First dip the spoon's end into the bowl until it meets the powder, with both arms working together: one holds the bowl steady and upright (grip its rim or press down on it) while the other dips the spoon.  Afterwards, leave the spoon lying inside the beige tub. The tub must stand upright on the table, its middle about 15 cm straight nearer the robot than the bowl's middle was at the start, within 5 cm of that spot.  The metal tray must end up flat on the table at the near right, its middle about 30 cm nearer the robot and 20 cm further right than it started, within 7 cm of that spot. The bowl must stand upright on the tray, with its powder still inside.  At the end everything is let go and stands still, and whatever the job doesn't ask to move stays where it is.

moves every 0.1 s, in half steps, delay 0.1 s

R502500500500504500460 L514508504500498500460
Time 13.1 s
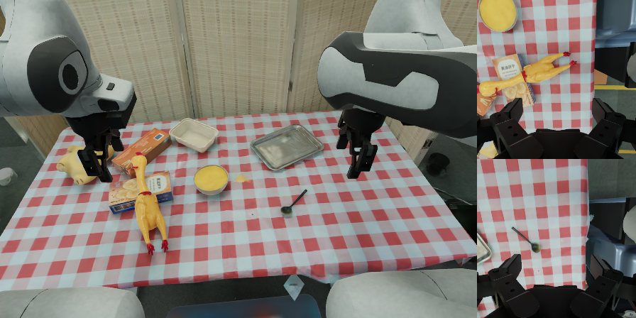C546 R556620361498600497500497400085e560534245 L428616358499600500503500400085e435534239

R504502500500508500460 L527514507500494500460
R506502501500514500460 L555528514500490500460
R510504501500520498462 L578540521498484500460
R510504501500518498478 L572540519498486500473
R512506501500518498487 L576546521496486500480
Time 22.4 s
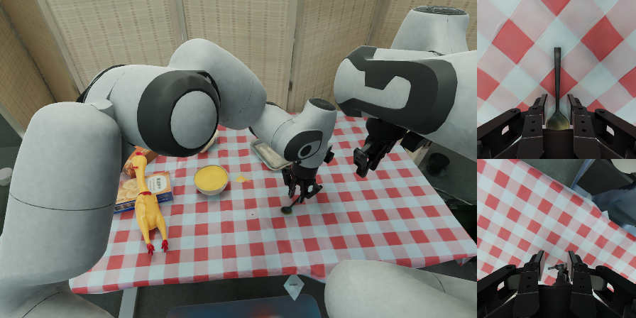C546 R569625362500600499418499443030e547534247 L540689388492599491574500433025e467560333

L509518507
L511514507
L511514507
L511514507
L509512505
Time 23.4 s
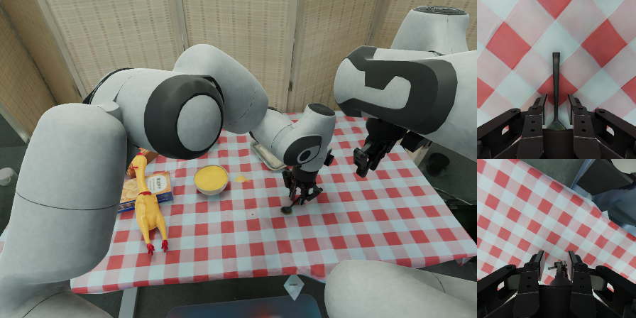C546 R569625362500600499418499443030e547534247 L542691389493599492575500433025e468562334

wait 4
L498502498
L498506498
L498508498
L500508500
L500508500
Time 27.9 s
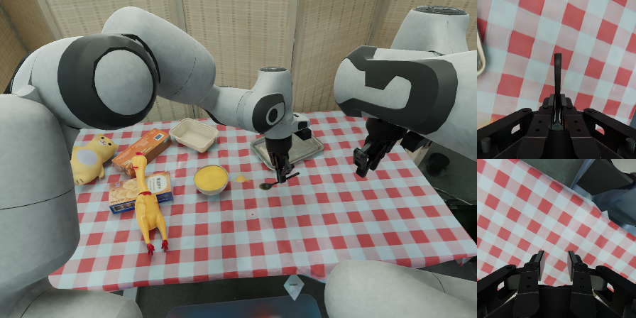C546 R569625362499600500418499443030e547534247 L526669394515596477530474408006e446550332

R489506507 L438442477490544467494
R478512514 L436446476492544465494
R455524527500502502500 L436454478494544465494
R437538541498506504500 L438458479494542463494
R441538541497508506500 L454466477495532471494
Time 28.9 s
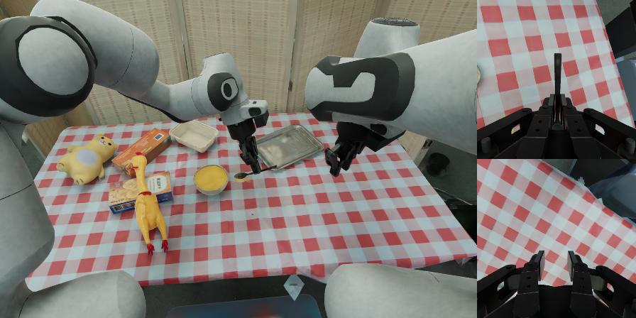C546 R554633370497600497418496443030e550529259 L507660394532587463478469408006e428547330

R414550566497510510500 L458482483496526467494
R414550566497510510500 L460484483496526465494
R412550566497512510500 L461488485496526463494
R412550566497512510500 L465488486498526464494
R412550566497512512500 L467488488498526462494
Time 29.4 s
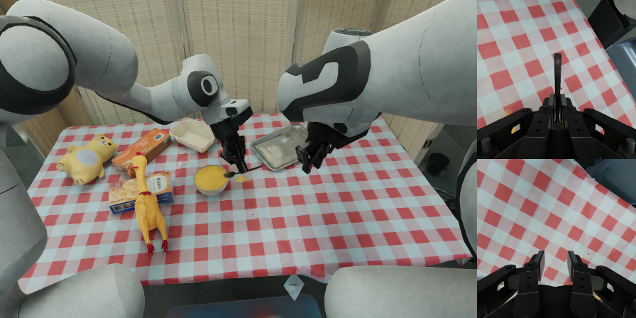C546 R540641378493600495416492446030e551526274 L497660394538582458459474413006e421548330

R412552566497512512500 L467486488498526462494
R412552566497512512500 L469484490498524462494
R410552566497512512500 L468482494501524460494
R408552566497512512500 L468478496501522458494
R408550564497512512500 L470478499501522458494
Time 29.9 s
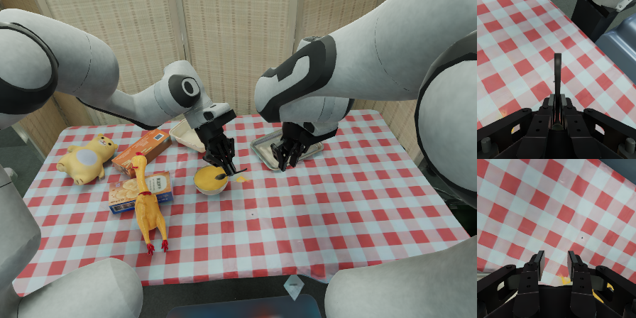C546 R526649387490599493415487449030e552526290 L488662393544576452442484420006e414551332

R408550564497512512500 L470476500501522458494
R410550566497510512500 L470476500503522456494
R412550566497510510500 L470476502503522456494
R412552566497510510500 L470478502503520456494
R412552566497512510500 L468478502505520456494
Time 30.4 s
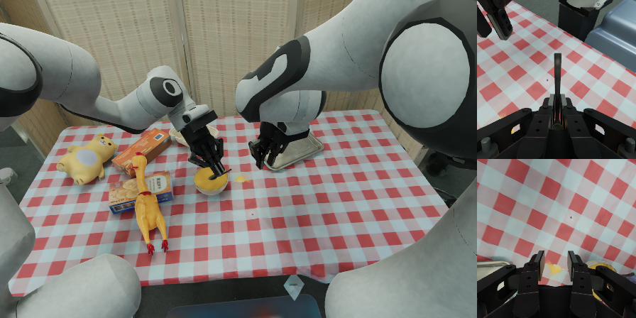C546 R512656396484598491414481452030e552530307 L480662393551568447430498429006e406555333

R414552566497510508500 L468478502505520456494
R418550567499510506500 L466478502507520459494
R422548563499508506500 L467478504507518461494
R431542558499508506500 L471478505506516462494
R442536552500508504500 L475478503506514466494
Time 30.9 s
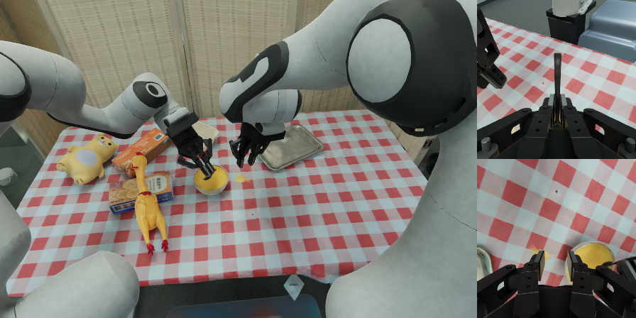C546 R498664404480597488414476455030e550536321 L472662393558559444424514436006e399561334

R459526544502508502500 L484478502505512474494
R465520538502508502500 L484478502505510476494
R470518535504506502500 L484478502507510479494
R472516533504506502500 L482478502507510479494
R474516531504506502500 L482480502507510479494
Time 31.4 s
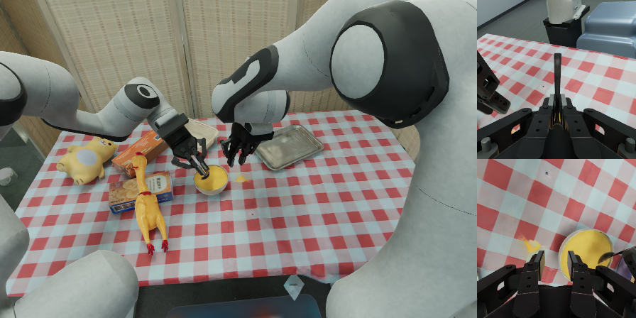C546 R492667408478597487414474457030e549540327 L469662394561554443423523440006e396565334

R476516529502506500500 L482480500506510481494
R476514529502506500500 L482482500506510481494
R477514527502506500500 L484480500506510481494
R479514526502506500500 L484480500506508483494
R485512522502506500500 L488480501504506484494
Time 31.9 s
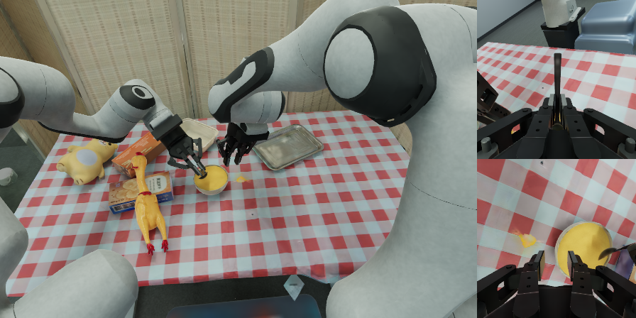C546 R489669410477596487414473457030e548542330 L467662394563552442423529443006e394566335

R490508521502506500500 L492480499503506488494
R494506519504506500500 L494480499503506488494
R494504517504506500500 L496478500503506490494
R494504517504506500500 L496478500503506490494
R494504517504504500500 L494482499503504492494
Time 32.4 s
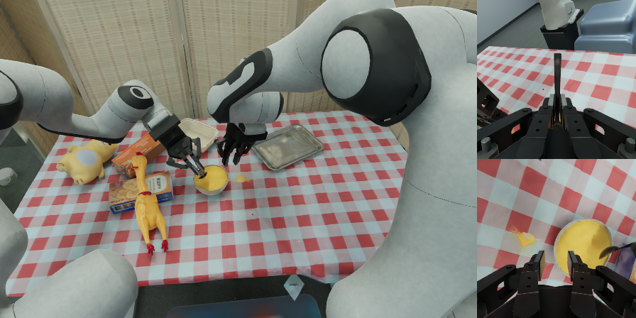C546 R488669411476596487413473458030e548543331 L466661394563550441423532445006e393568334

R494504513 L494490499503502494494
R495506509 L496496500
R495504505
R496502502 L504502498
L504502498
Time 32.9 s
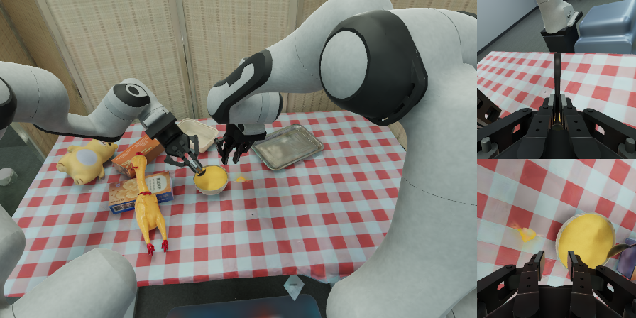C546 R488670413476596489413474459030e548544332 L465659394564549441424535446006e391568334

hold
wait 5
R502506498
R500514498
R496530496
R493542493
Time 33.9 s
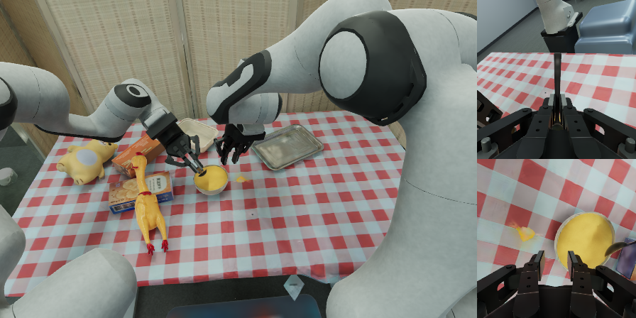C546 R487671413476596489413474459030e548545333 L466659394564549441423535446006e391568334

R491548493
R493540491
R495534493
R496526496
R496522496
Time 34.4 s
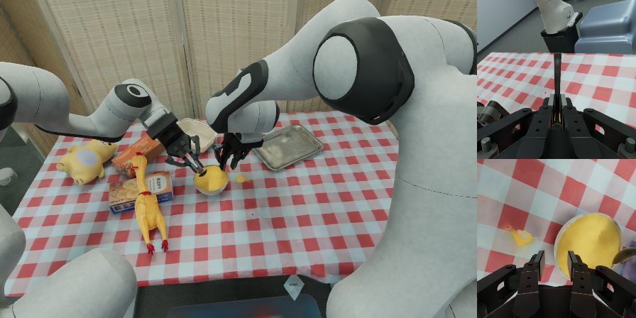C546 R486678412476596489413473459030e547547336 L466660394564549440423535446006e391568334

R496522498
R498524498
R498526498
R500522498
R502516498
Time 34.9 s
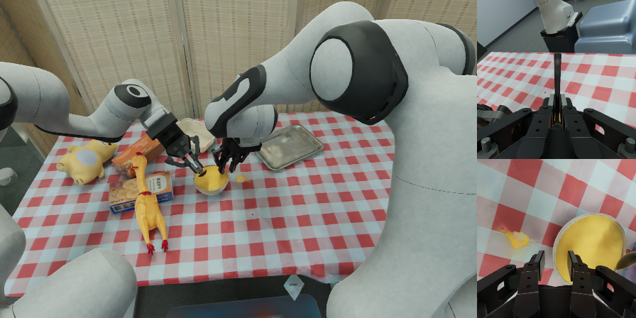C546 R484681411475596489413473459030e546549337 L466660394564549440423534446006e391568334

R504510500
R504506502
R504504502
R504504502
R504504500
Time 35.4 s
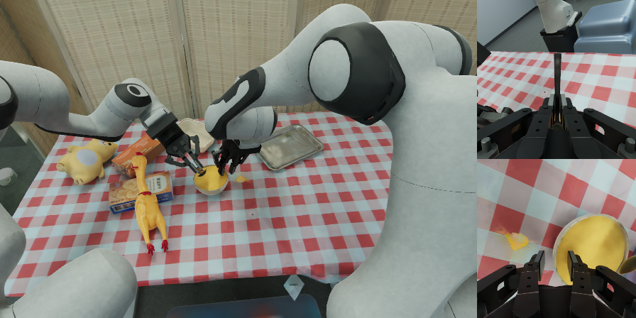C546 R484682411476596489413473459030e546549338 L466660394563549441423534446006e391568334

hold
hold
hold
hold
hold
R500500500500502500470
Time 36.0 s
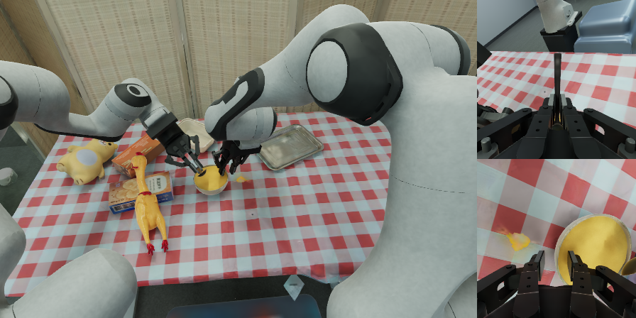C546 R485682411476597489413474459030e546549338 L466660394564549441423534446006e392568334

R500500500500502500470
R500500500500500500472
R500500498500500500487
R500500498500500500494
R500500498500500500494
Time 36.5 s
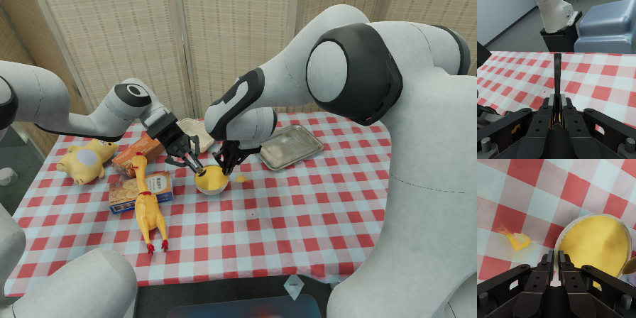C546 R485682411476597489413474459006e546549338 L466660394564549441423534446006e392568334

R500500498500500500494
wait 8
L500510500
L500520498
L502538498
L502552496
L506556501500500500494
L506556503
L507546509
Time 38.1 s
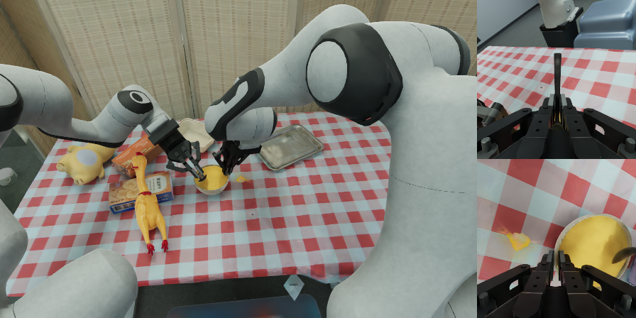C546 R485682411476597489413474459006e546549338 L466667393564550442424532443006e392570335

L506538515502504496494
L506534521504506496494
L505532527504506496494
L503526525504506496494
L503526525504506496494
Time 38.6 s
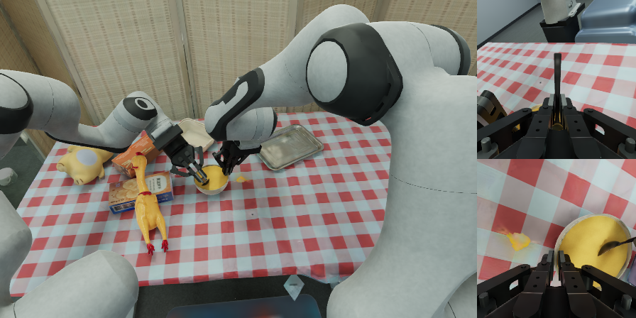C546 R485682411476597489413474459006e546549338 L468671395564550442424531443006e393573338

L503526523504506496494
L503526523504506498494
L505526525504504498494
L507526525502504498494
L505526525
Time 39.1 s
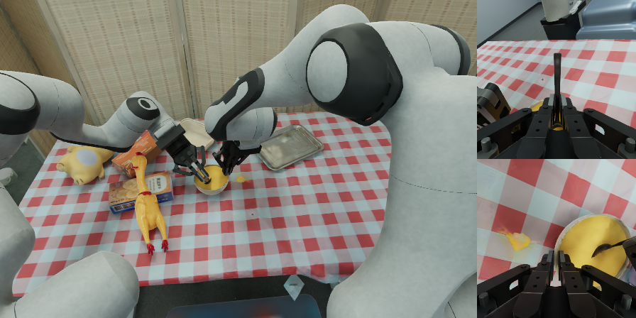C546 R485682411476597489413474459006e546549338 L469672396564550442424532444006e394574339

L503526523
L502526518
L500526516
L498524514
L498524514
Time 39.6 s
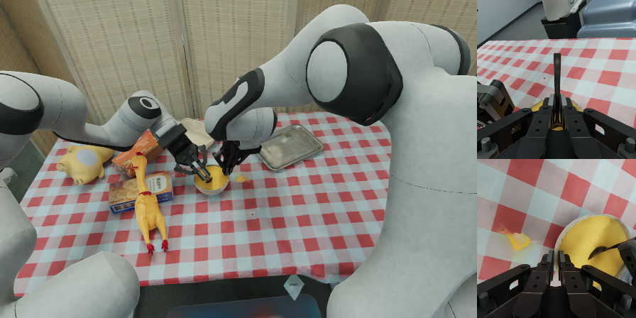C546 R485682411476597489413474459006e546549338 L470672397564550441424532444006e394575340

L498524514
L498524514
L498524514
L499514512498504496494
L499504512497504494494
L499490510493504489494
L499476506489502487494
L495464509484502480494
L495454511477500473494
L492450519472500466494
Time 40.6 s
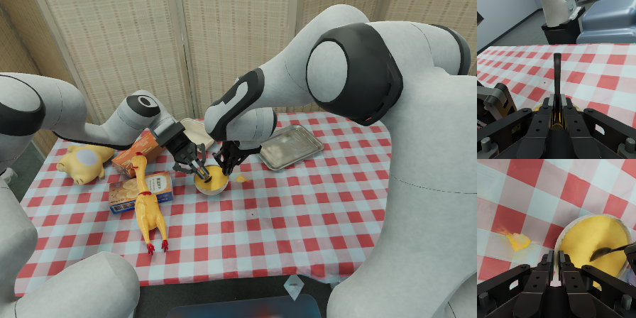C546 R485682411476597489413474459006e546549338 L469669397565544438424533444006e394578341

L489450525470498464494
L485452524471498468494
L485450522477498473494
L484444520486498482494
L481436522493500491494
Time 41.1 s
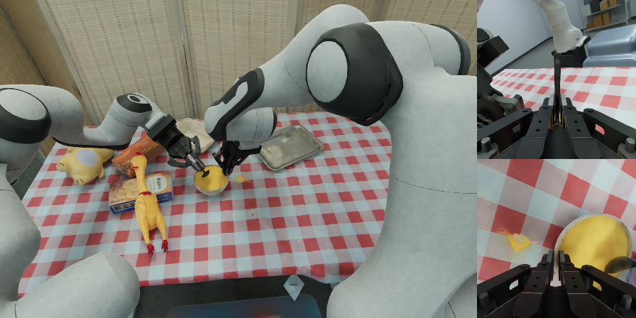C546 R485682411476597489413474459006e545549337 L466661399571525434430535438006e393584343

R500488502 L481432540505498509494
R500478502 L481430558513498524494
R516452502 L478444568518498534494
R532428504 L477462574523498543494
R531426508 L484482554520500535494
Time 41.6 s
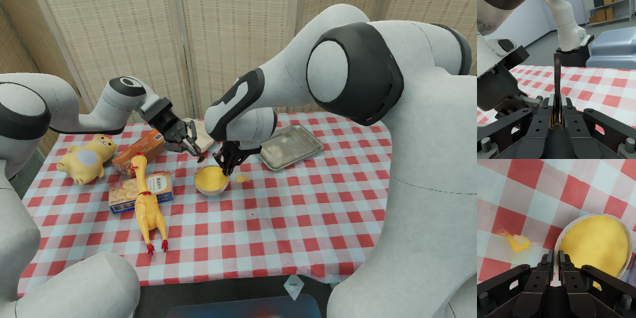C546 R486681410477597488412474459006e546548336 L463651409569538438428531438006e395580343

R543412513 L484504549518500532494
R553406514 L481522546516500532494
R559408513 L477532546516500532494
R571420526 L476532554518498534494
R578432537 L477530558520496537494
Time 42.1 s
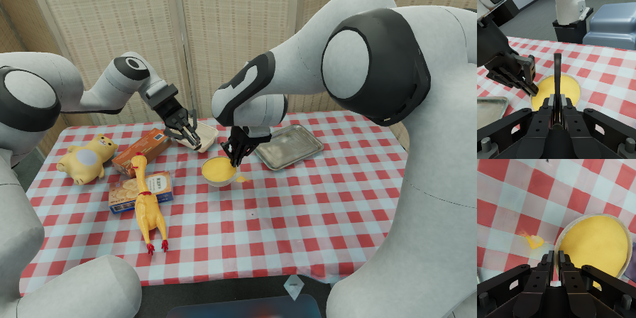C546 R495669412478597489411475461006e549542330 L462653417561557445424524440006e401574343

R570448540 L478522552518498534494
R568464552 L478520552518498534494
R563476562499496506494 L476520554518496536494
R555480567499496506494 L476522552518496532494
R555486577499496506494 L478522554518496534494
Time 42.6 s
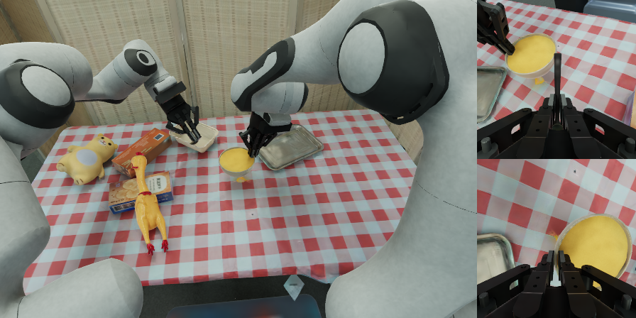C546 R509665417479597489411476461006e553541329 L460657427550574455422516439006e407572344

R558492585501496506494 L476524554520496535494
R553496583501496506494 L478522550518496532494
R558500585501494506494 L478522552518494534494
R562500588500494504494 L476524552520494535494
R559498583500494504494 L476522548518494532494
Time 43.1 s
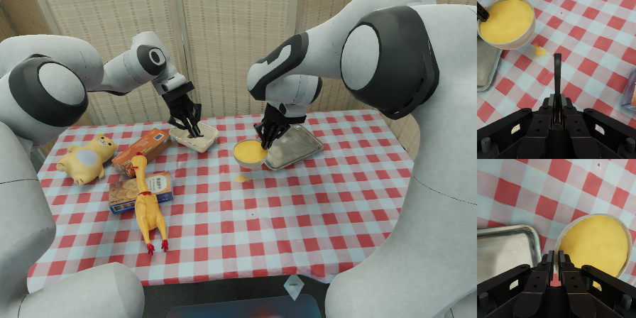C546 R520666427477597489411475461006e556544333 L458661437537587468423510437006e412570345

R564496586500494502494 L478524550520494533494
R570496589502494502494 L478524550520492535494
R567496582502494502494 L479524546518494532494
R571498585502494502494 L479524546518494532494
R574498587502494500494 L476526548520492535494
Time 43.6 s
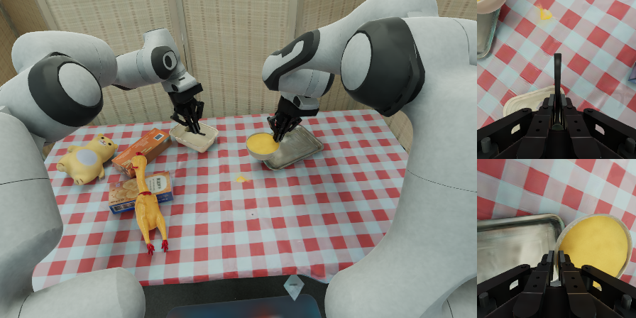C546 R531667437476596489411474462006e559550340 L457665447522596481424505435006e418569346

R569498583502492500494 L477524544521492531494
R569498583502492500494 L479522544521492531494
R565498578502494500494 L479522538519494528494
R562496574502494500494 L478520534515494526494
R557494565502494500494 L481518526513494524494
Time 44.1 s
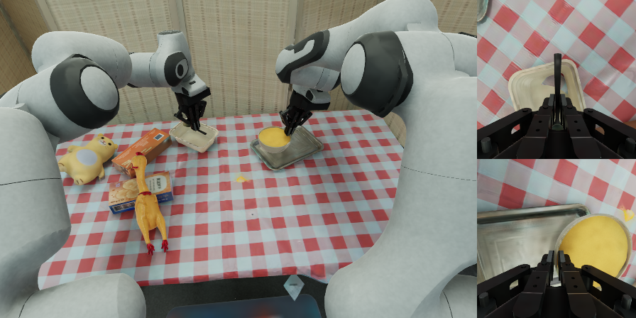C546 R542669447476597489411474462006e562557345 L455669456507600495427502431006e423570348

R542492553502494500494 L482512518508496517494
R537490547502494500494 L482512516508496517494
R535490542502494500494 L482512516508496515494
R536488540500494500494 L482512518508496515494
R536488538502494500494 L484512514508498515494
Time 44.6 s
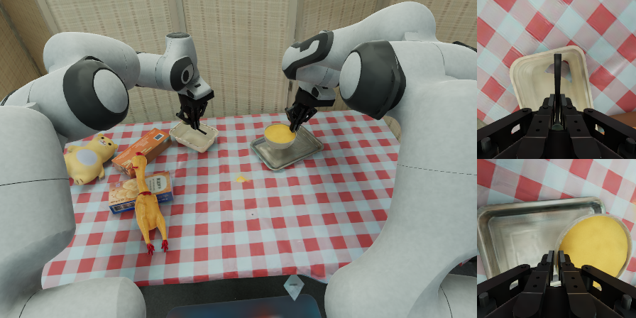C546 R546670452476596489411474462006e564561348 L454671460500600502429501429006e426570348

R536488538502494500494 L486514515506498515494
R536490536502494500494 L486514513506498515494
R536490536502494500494 L488514513507496513494
R533488532502494500494 L489514511505498511494
R529488530502494500494 L489512507503498508494
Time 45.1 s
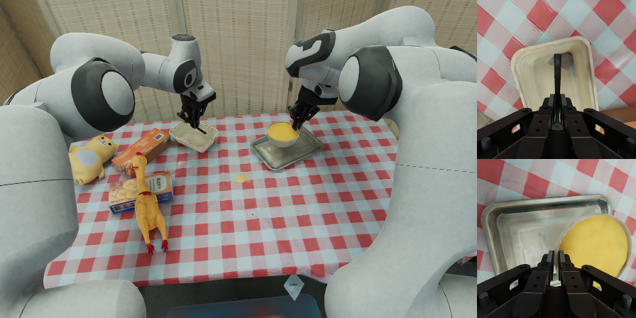C546 R548670455476596489411473462006e565564350 L454671462495600506430501428006e428570348

R523486525502494500494 L487512505501498508494
R522486523502494500494 L488512503501498506494
R522486521502494500494 L488512503501500506494
R522486521502494500494 L490510503501500506494
R518486520 L494510501
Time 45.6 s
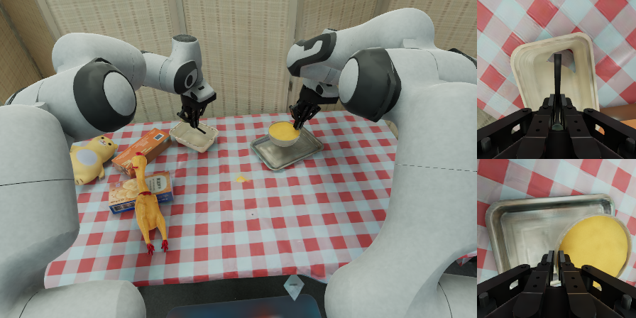C546 R550670455477596488412474461006e565565351 L452672463493600507430500428006e428571349

R510488519 L498510500
R502492514 L500508500
R497496508 L500504500
R494500501
R494500497
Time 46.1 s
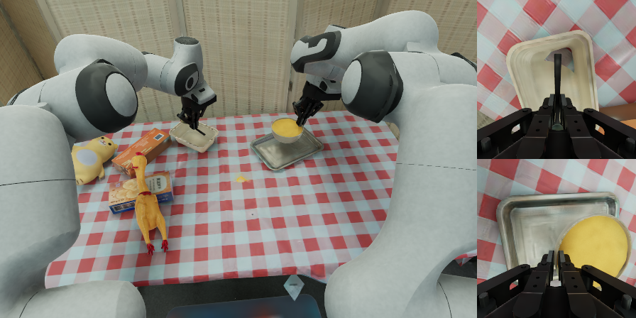C546 R552669458476596489413473459006e567567352 L452673462492599507431499428006e429571349

R498500496
hold
R502500496
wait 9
R498496500
R498496500
R498500500 L498508498
R498506500 L497514494498498500494
R498520500 L495536491498496500494
R498532500 L495556487498494500494
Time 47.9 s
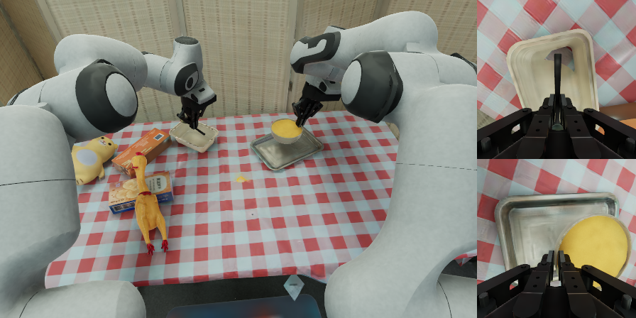C546 R552670457476596488413473459006e567567352 L452673463492599507431499428006e429572349

R500530502 L497552488
R499536506 L501558492
R499540510 L503554494
R499542512 L504550498
R496540514 L504542498
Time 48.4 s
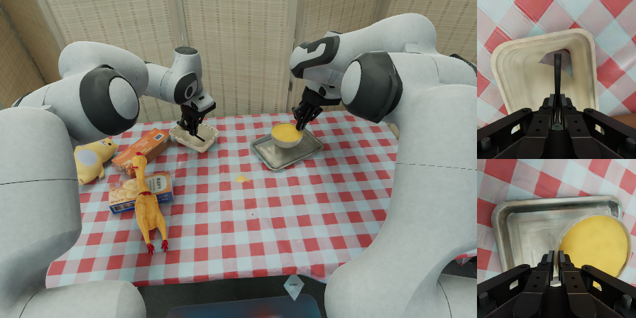C546 R552674456476596488412473460006e567567352 L451682461492600506433499426006e428574350

R496536514 L506538499
R496532516 L506532501
R496528516 L506530501
R496526516 L504530502
R498526516 L504530502
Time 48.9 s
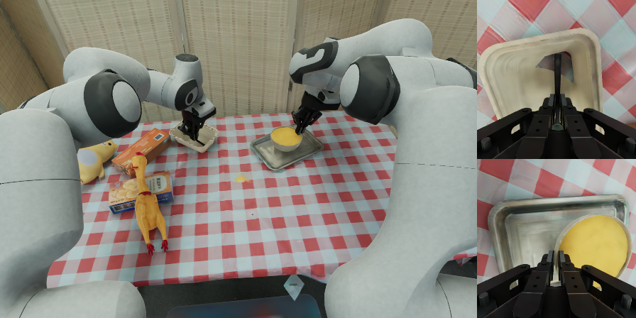C546 R552678456476596488412473460006e567569353 L451686461492600506432499426006e428576351

R498528516 L504530502
R498524516 L504526502
R496522516 L505520505
R496518516 L505514505
R496514516 L505512505
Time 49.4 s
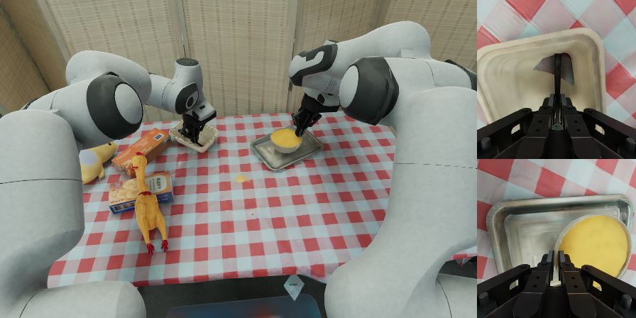C546 R552679456476596488412473460006e567570353 L451689460492600505432499426006e428578352

R496514516 L504510504
R498514516 L504510504
R498512514 L504510504
R499510512 L504508504
R499504510 L502504504
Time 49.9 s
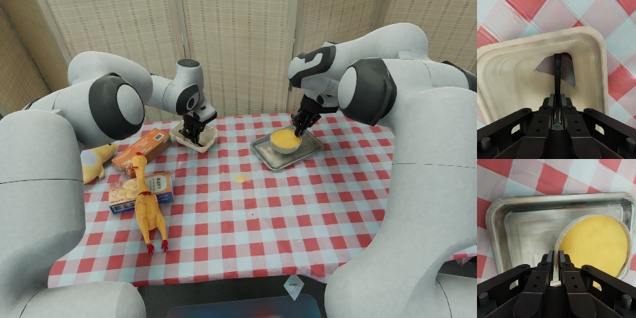C546 R552681457476596489412474459006e567571354 L451690461492599506432499426006e429578352

R499500508 L500502504
R500498504
hold
hold
R498498496
